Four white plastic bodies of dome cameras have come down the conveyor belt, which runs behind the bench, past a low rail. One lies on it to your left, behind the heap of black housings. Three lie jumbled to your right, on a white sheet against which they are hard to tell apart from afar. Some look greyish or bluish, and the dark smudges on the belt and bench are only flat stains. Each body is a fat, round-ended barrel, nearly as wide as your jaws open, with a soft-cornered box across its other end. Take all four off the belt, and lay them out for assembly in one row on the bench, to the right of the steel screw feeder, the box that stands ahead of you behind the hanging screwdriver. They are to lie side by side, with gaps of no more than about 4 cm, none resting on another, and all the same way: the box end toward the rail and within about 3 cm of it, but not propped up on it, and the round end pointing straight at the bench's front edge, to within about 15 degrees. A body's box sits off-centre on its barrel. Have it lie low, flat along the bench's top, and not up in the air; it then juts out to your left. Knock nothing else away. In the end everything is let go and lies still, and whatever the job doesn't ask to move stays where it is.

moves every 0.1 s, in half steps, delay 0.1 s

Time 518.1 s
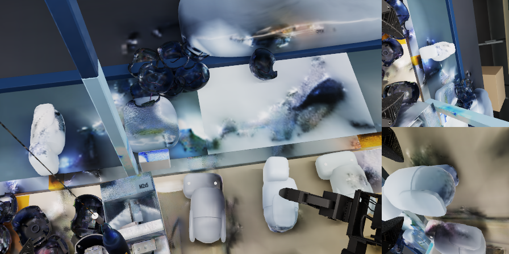C564 R558739313442571540423436503092e627627242 L407697284511557581599501487092e434689168

R483526507
R484526510
R484526510
R489518506
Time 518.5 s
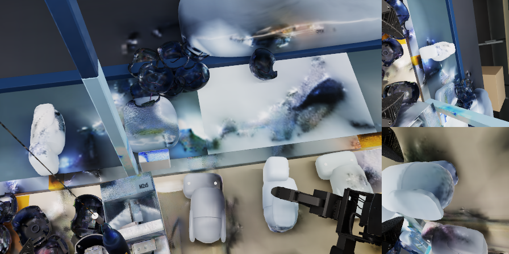C564 R555744315442571539423436503092e624629247 L407697284511557581599501487092e434689168

R495508503
hold
R500500502500500500460
R498500502500500500460
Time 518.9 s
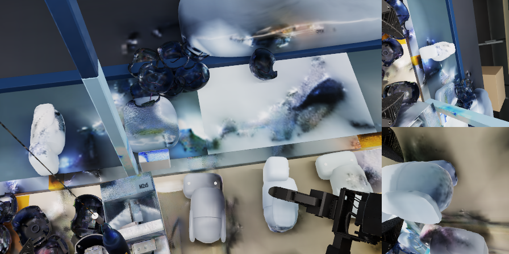C564 R554746316442571539423436503090e622630249 L407697284511557581599501487092e434689168

R500500502500500498460
R500500500500500500460
R500500500500500500460
R502496500
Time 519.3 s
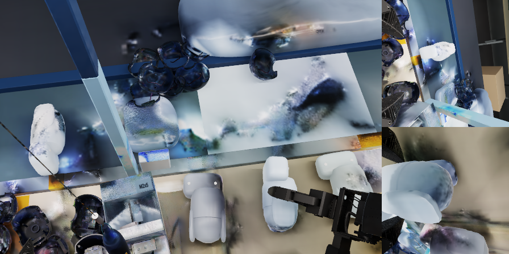C564 R554746316442571539423436503089e623629249 L407697284511557581599501487092e434689168

R502492498
R496478501
R487466504
R474426508
R466394509
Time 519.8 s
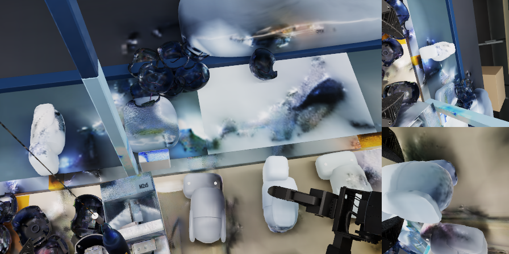C564 R553741315443573538423437504089e624627247 L407697284511557581599501487092e434689168

R461376516
R461376514
R462376512
R462376512
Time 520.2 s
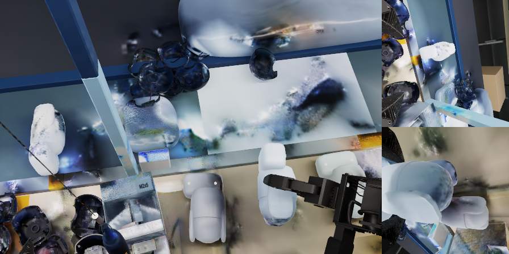C564 R546720316443573538423437504089e628622240 L407697284511557581599501487092e434689168

R474420512
R489466508
hold
hold
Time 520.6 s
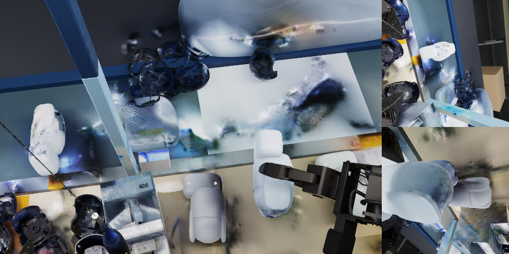C564 R542708317442571539423436503089e630620237 L407697284511557581599501487092e434689168

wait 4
R504504501498500498490e497500504
R510520500498498489490e494500511
R520542499495496479490e490500523
R531562497493496470490e484502534
R543576497492496462490e479504541
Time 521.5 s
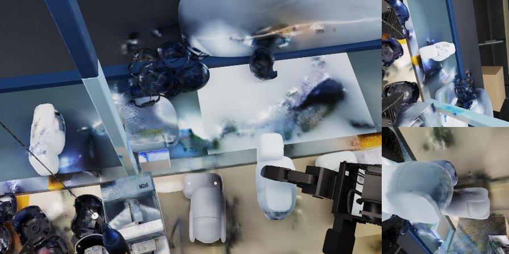C564 R546713317449578537417445504089e628620240 L407697284511557581599501487092e434689168

R551584496491494454490e472508548
R557584497492492448490e467512555
R561580498493490446490e460518558
R565574498493490442490e454524557
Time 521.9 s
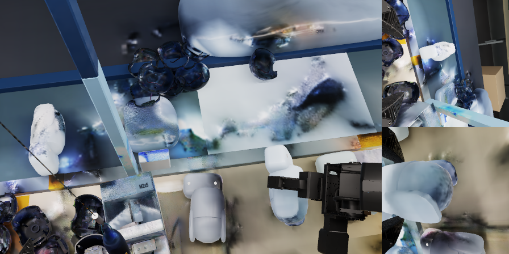C564 R557730316478593530403476502089e623622250 L407697284511557581599501487092e434689168

R564566504496490441490e448530558
R556554507497490441490e444534556
R549540508501490441490e441540551
R537526510503488444490e438544547
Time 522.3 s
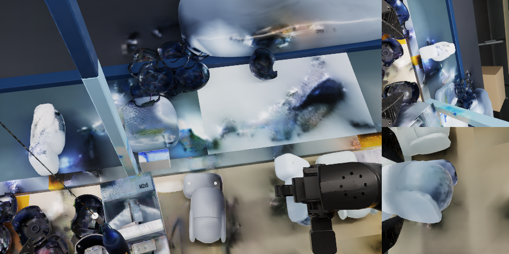C564 R571741318518594528402520496089e612627261 L407697284511557581599501487092e434689168

R525516510505488446490e437546540
R510506512506488450490e436548534
R501500508507490455490e437548526
R491494507509490459490e440546521
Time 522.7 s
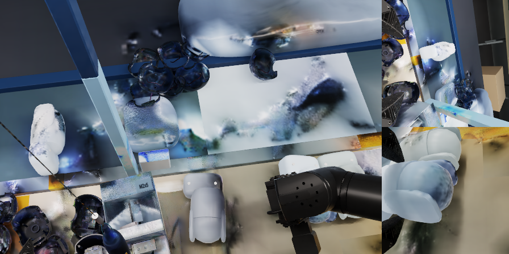C564 R577743320550579535417556491089e600636269 L407697284511557581599501487092e434689168

R486490502510492465490e445542515
R482488499509492471490e454536511
R482488499506494477490e461530506
R484492499505496483490e469524503
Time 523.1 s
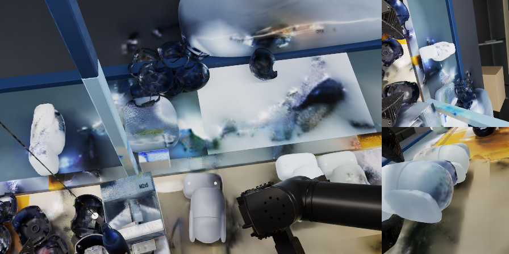C564 R575740321565563543434574491089e591643272 L407697284511557581599501487092e434689168

R488496500504498490490e482516501
R494500499e492508501
hold
hold
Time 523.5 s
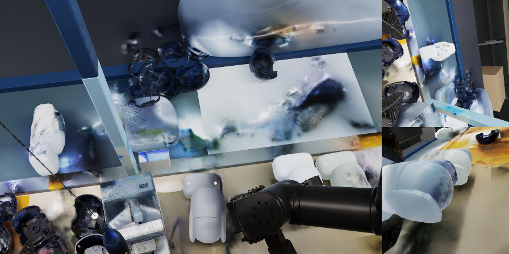C564 R573739321568558544438578492089e587646272 L407697284511557581599501487092e434689168

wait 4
R504512499500500500506
R507522495
R508530491
R508532491
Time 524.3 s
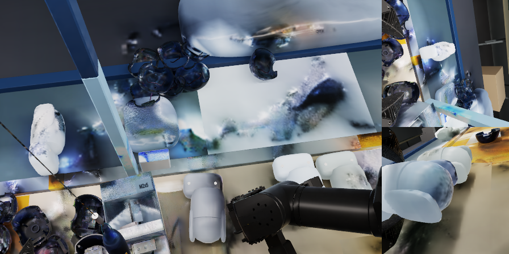C564 R574741321568558545439578492089e587647272 L407697284511557581599501487092e434689168

R507526493e487498506
R505514495500500500514e489492508
hold
hold
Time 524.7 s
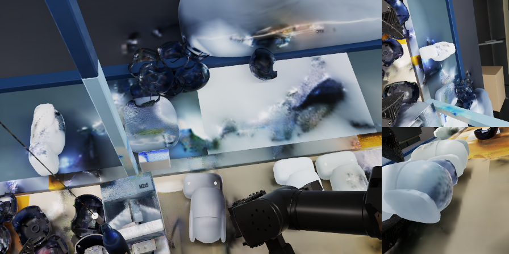C564 R575745320568557545439579493090e585648272 L407697284511557581599501487092e434689168

hold
hold
hold
hold
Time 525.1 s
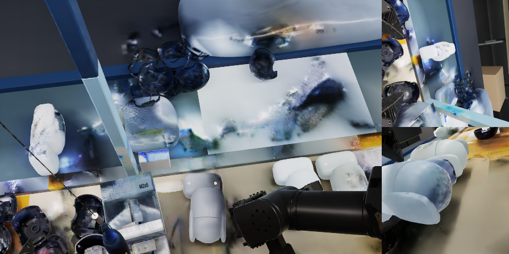C564 R575745320568558545439579492092e585647272 L407697284511557581599501487092e434689168

R485488492
R472476483
R459468477
R454464474
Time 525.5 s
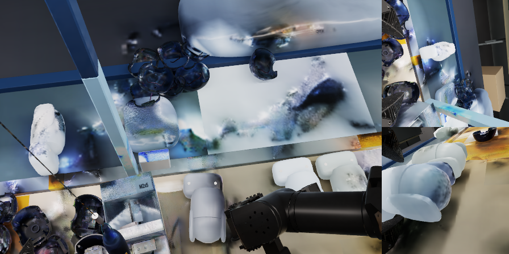C564 R572742317569558545439579492092e584646273 L407697284511557581599501487092e434689168

R450464474e474472520
R452464474e468464525
R473472490
R494490497
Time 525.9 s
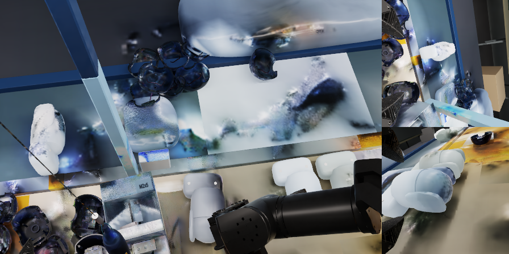C564 R562736312568558545438578492092e581642276 L407697284511557581599501487092e434689168

hold
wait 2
L497504506e499502506
L492518525498496498500e499506520
L486536550499490496500e497512542
